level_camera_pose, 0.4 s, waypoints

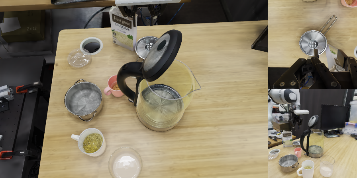R 27 416 434, 5 100 4, -100 6 -2, 46. Camera 623, 0 89 45, 100 0 0
R507604359505600504400506498046

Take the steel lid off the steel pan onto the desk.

R518625367500600504405501468037
